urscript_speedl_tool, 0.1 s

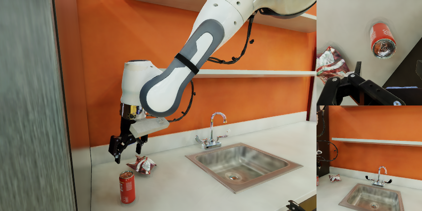R -117 258 528, -18 97 17, -68 1 -73, 88. Camera 547, 0 13 99, 100 3 0

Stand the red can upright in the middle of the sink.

speedl(in_tool([0.047, 0.005, 0.080, 0.00, 0.00, 0.00]), a=5)
rq_move(0)
